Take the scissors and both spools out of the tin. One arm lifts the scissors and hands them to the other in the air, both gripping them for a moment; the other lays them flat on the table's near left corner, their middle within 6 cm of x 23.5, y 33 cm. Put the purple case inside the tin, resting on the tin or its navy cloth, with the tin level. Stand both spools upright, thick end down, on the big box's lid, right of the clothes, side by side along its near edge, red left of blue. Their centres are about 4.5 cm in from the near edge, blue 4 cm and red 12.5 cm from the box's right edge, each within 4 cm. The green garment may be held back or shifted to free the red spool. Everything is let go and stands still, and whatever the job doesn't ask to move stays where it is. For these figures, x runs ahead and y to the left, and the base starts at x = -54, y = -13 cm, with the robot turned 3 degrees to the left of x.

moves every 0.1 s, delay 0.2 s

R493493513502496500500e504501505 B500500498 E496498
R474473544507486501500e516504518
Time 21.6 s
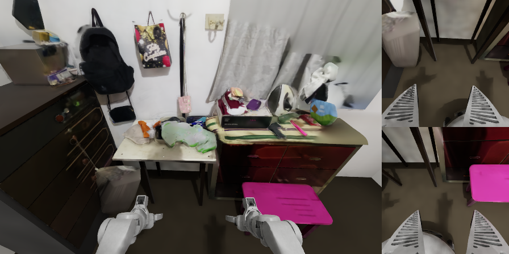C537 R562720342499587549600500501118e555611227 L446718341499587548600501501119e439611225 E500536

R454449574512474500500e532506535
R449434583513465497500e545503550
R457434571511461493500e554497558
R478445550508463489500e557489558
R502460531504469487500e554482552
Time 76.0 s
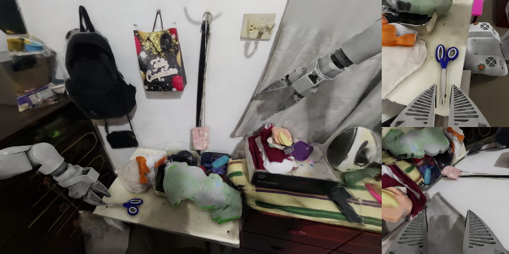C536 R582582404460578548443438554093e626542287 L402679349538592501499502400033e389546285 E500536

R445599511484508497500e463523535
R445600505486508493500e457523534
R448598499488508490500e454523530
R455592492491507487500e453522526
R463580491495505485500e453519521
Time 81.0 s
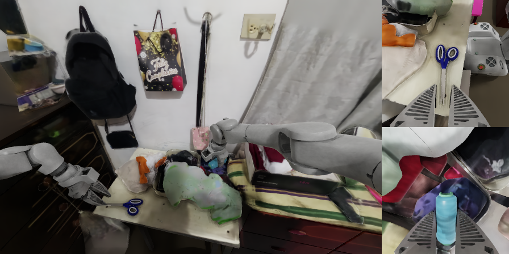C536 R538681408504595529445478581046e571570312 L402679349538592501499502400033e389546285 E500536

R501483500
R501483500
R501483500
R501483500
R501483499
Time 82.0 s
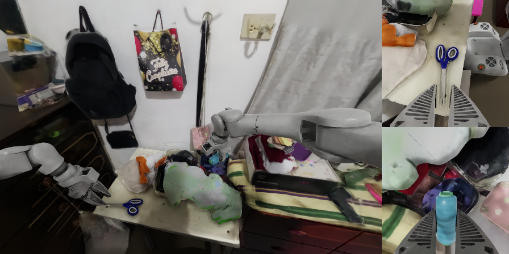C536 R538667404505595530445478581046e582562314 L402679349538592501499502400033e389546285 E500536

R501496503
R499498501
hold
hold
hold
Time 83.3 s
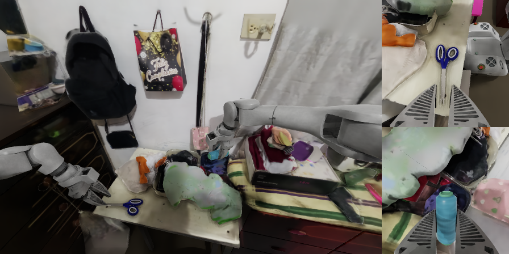C536 R536655402486596524462472588046e593559311 L402679349538592501499502400033e389546285 E500536

R531423500501511522490e547491470
R538418500504509518490e544489468
R540421497506507514490e538487468
R536432493506505510490e532487470
R530448492504503506490e523489476
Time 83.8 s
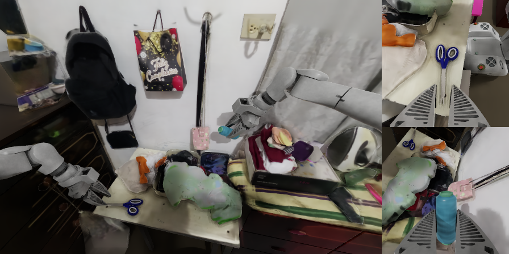C536 R546615403454583532494461592046e614555298 L402679349538592501499502400033e389546285 E500536

R518469493503501503490e513493485
R508489496e506498492
R501500497
hold
hold
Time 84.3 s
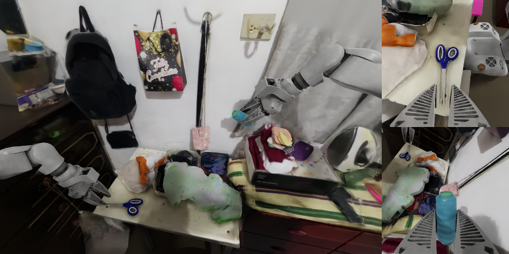C536 R556596400449577539501456590046e623551290 L402679349538592501499502400033e389546285 E500536

hold
hold
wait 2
Re500501500
R499498500500500503490e500504499
R498498499501499505490e500508496
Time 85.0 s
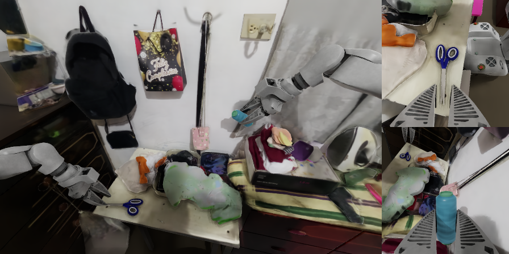C536 R556596400449577539501455589046e623552289 L402679349538592501499502400033e389546285 E500536

R498500498501498507490e500512494
R500500496501498509490e500516491
R503499495502498510490e500519488
R507501493503498511490e501521484
R513500491503499512490e502522481
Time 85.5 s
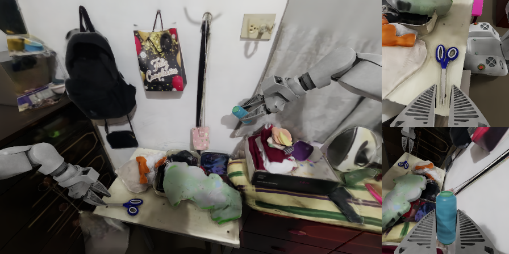C536 R556590401439568541504451587046e623556286 L402679349538592501499502400033e389546285 E500536

R520499490504500512490e502521478
R527499488505501511490e503521475
R533498487506502511490e503519473
R539498484507503510490e504517471
R544498482507504508490e504514470
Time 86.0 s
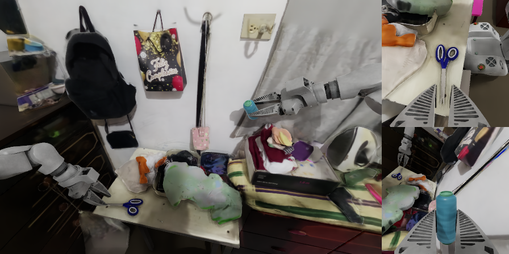C536 R565582398426547548515443581046e624565277 L402679349538592501499502400033e389546285 E500536

R547498481507505506490e504512470
R547497479507505505490e504509471
R545497478507505504490e504506473
R543497478507505502490e504504475
R537497480506504501490e503502479
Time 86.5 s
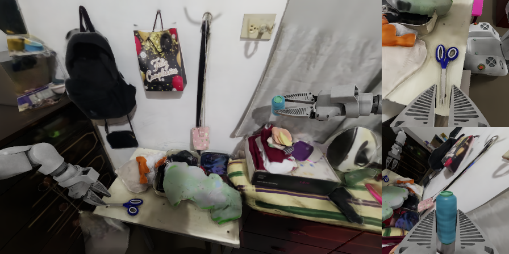C536 R589573390426528561529432568046e626570264 L402679349538592501499502400033e389546285 E500536

R530498483504503501490e503501483
R523499487503503500490e502500487
R514501492e501500491
R505504496e500501496
R502502498
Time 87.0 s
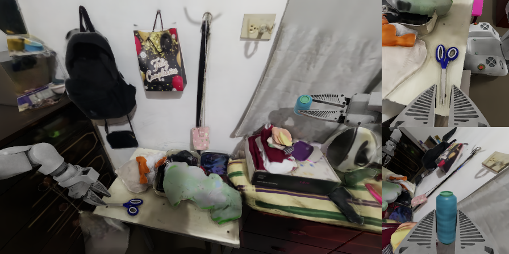C536 R604569382429520568535426558046e628571255 L402679349538592501499502400033e389546285 E500536

hold
hold
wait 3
R507508499497503505490e499504495
R527528496490510518490e496512482
R555559488481520532490e492520466
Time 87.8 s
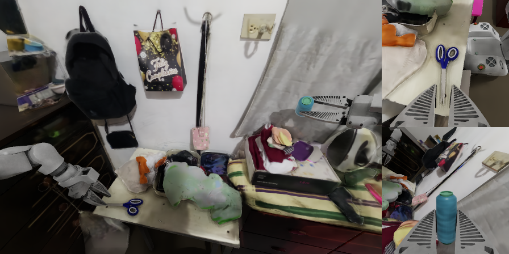C536 R606569382430520568536427558046e628572252 L402679349538592501499502400033e389546285 E500536

R579589474474528539490e489522452
R589606456472531539490e488518445
R582601445474528533490e489511449
R555571454482519521490e492505465
R523534477492508508490e497501484
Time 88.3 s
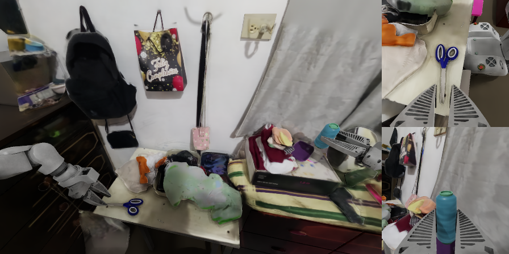C536 R639601371453511588586483548046e624579236 L402679349538592501499502400033e389546285 E500536

R505510493498502502490
R500502499
hold
hold
hold
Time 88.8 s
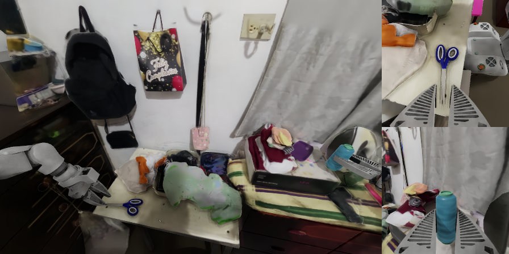C536 R650614362462516591592499538046e622580229 L402679349538592501499502400033e389546285 E500536

R499507501
R498513501
R499514502
R499513502
R500510501
R499508501
R499508501
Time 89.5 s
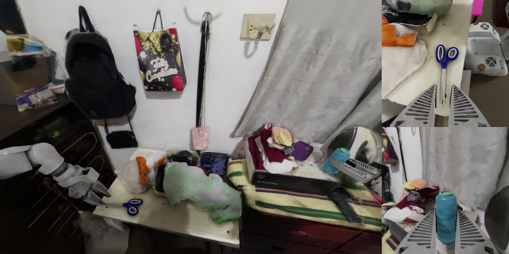C536 R649620362463516591593500538046e621583231 L402679349538592501499502400033e389546285 E500536

R499508500
R499505500e501499501
R498502500e502497499
R501499500500500498540
R500500500500500499540
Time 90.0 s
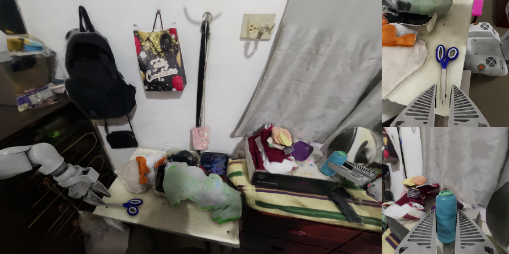C536 R649623362462516591592500538046e620584234 L402679349538592501499502400033e389546285 E500536

R500500500500500499540
R501500500500500500519
R500500500500500500509
hold
hold
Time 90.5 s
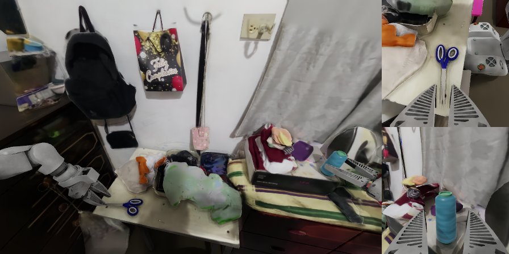C536 R649623362463516591592499538097e620584233 L402679349538592501499502400033e389546285 E500536

hold
hold
R503497495
R505494491
R504493488
R503493488
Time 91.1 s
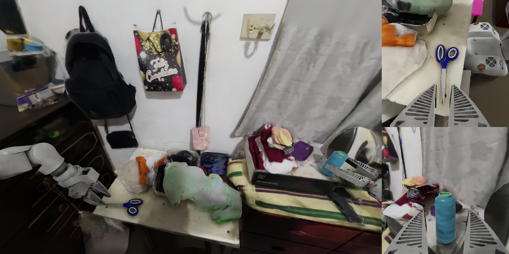C536 R650622361463516591593498538098e620583232 L402679349538592501499502400033e389546285 E500536

R503493488
R504493488
R502495491
R501493494
R500488496
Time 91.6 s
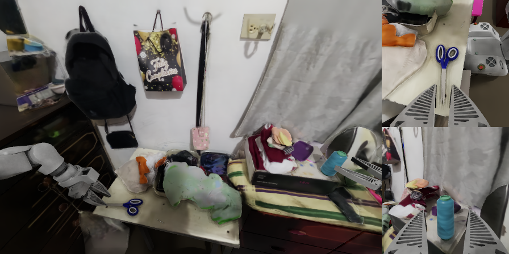C536 R652618356463516591593498538098e622580227 L402679349538592501499502400033e389546285 E500536

R501486496
R501487496
R501488496e507485490
R500488496e507485490
R499488496
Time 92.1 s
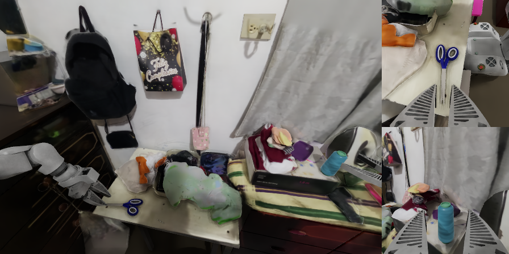C536 R653612354463516592593499538098e624576223 L402679349538592501499502400033e389546285 E500536

R500487496
R500493497
hold
hold
hold
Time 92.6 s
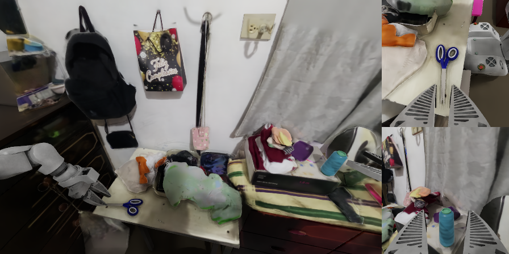C536 R653606352462516591592498538098e626571219 L402679349538592501499502400033e389546285 E500536

R500498501
hold
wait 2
R499500502500499499500e501500503
R496498507501497496500e501502507
R490497513503495492500e501505513
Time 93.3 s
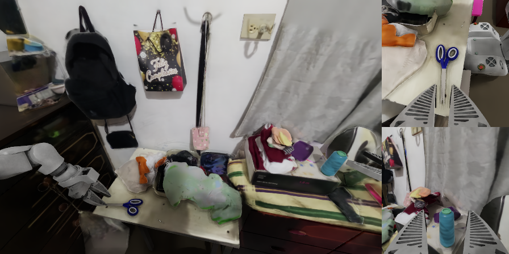C536 R653606352463516591592499538098e626571220 L402679349538592501499502400033e389546285 E500536

R485494519505493487500e500507519
R481491525507491484500e501508525
R479488530508489481500e501507532
R478484533509488478500e502505538
R479480534510487475500e502502540
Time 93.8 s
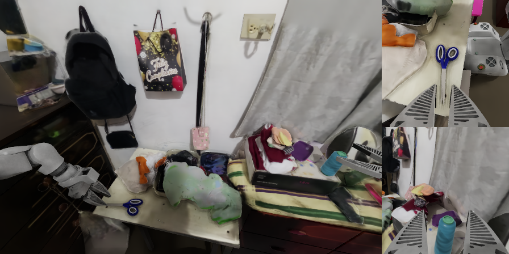C536 R647605360456519588585479547098e626573228 L402679349538592501499502400033e389546285 E500536

R480479533510486473500e502499543
R484478532510486472500e503494545
R489477530510486471500e503490545
R495477527509487469500e503485543
R503475524508488469500e503481540
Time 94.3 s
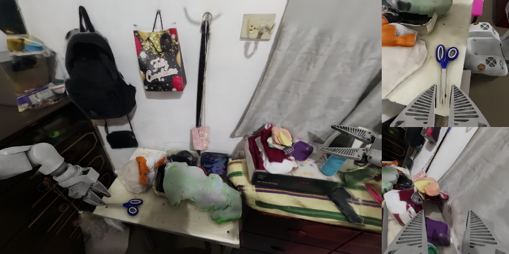C536 R637600375447531579552439559098e627573248 L402679349538592501499502400033e389546285 E500536

R509479518506489471500e503478537
R517478514504491472500e503475534
R523479509503492473500e503475529
R525481504502493476500e503475524
R528481501501495479500e503476519
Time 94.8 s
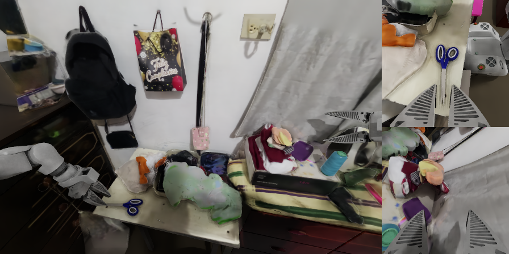C536 R640595383454552572502420559098e629564265 L402679349538592501499502400033e389546285 E500536

R527483498500497482500e502479514
R524487496500498486500e502483510
R517492496500498490500e501487508
R511495497500499494500e501491505
R504498499500499497500e500496503
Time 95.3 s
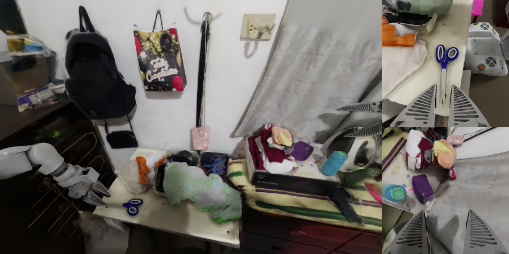C536 R652589382467564569474423559098e630554273 L402679349538592501499502400033e389546285 E500536

R501501499
R500502499
R500503498
R500503498
R500502499
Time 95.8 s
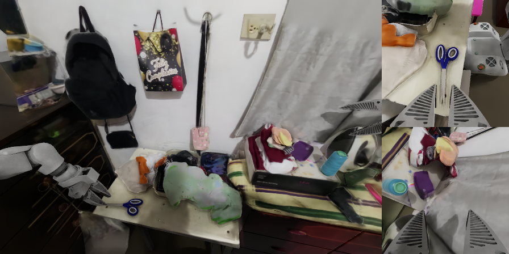C536 R655587382469566569470425558098e630552274 L402679349538592501499502400033e389546285 E500536

hold
R500502499
R500502499
R500502499
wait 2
R499502501e499500502
R496507503498499500500e499500504
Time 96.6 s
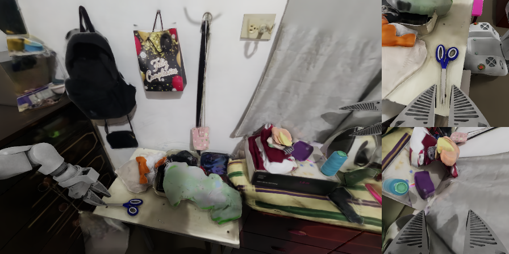C536 R655588381469566569469425558098e630553274 L402679349538592501499502400033e389546285 E500536

R491511506496499499500e498499506
R489506511497499499500e497499507
R485518511494498499500e496500510
R483520513494498498500e496498512
R483514516495498497500e495498512
